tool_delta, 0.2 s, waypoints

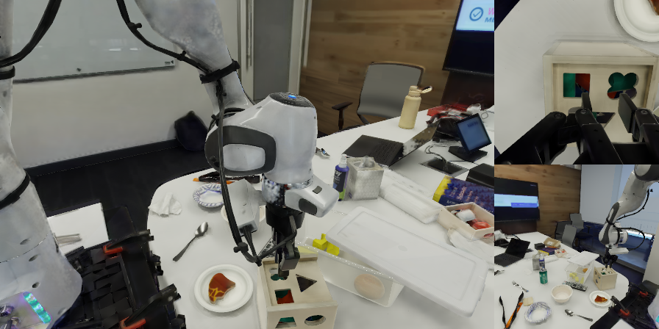R 71 459 449, 0 100 -1, -11 1 99, 33. Camera 651, 0 45 89, 100 0 0

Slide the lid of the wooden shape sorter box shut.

R517500441498501501540
